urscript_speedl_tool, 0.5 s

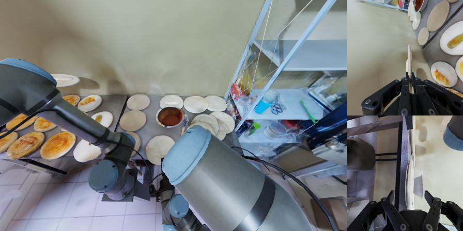R -73 761 236, -20 20 96, -4 -98 20, 88. L -766 400 566, 55 34 77, -20 94 -28, 10. Camera 771, -1 78 62, 100 1 0

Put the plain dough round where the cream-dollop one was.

speedl(in_tool([0.002, 0.014, -0.005, 0.00, 0.00, 0.00]), a=5) # right
rq_move(236) # right
speedl(in_tool([0.000, 0.000, 0.000, 0.00, 0.00, 0.00]), a=5) # left
rq_move(254) # left
